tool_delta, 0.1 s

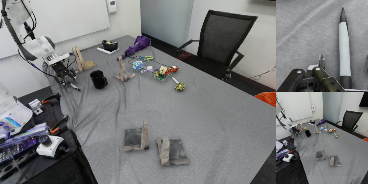R -496 591 757, 53 72 -45, -63 -1 -77, 62. Camera 611, -4 68 74, 100 6 0

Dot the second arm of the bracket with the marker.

R501501500500500500496
